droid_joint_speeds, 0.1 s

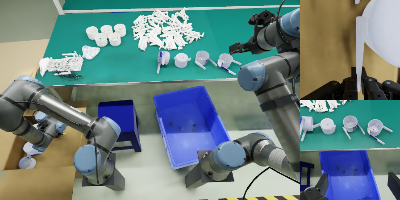R joints -72 -53 -111 -76 81 15, 378 -369 439, 52 0 -85, 0 -100 0, 88. L joints -25 -160 -106 -4 90 -28, 341 726 -345, 0 0 -100, 100 4 0, 7. Camera -192 38 1005, 52 -1 -86, -3 -100 -1

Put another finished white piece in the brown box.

[0.00, 0.00, 0.00, 0.00, 0.00, 0.00, 0.00, 0.00, -0.14, 0.08, 0.05, 0.00, 0.00, 1.00]
